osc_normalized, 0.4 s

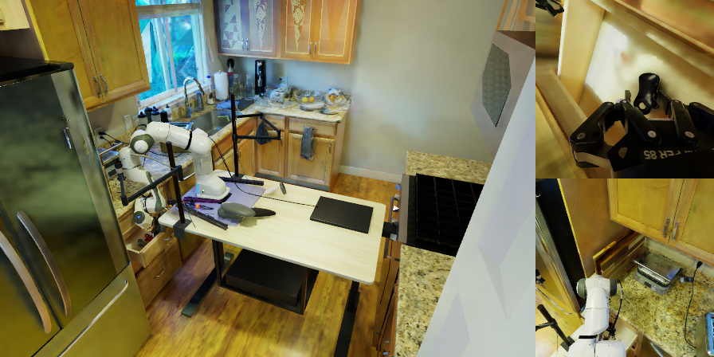R 278 197 -273, 25 -57 -78, -42 67 -62, 43. Camera -1023 1468 1090, 32 -80 -50, -93 -38 0

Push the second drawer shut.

[0.023, 0.083, 0.164, -0.111, -0.092, 0.009, -0.04]
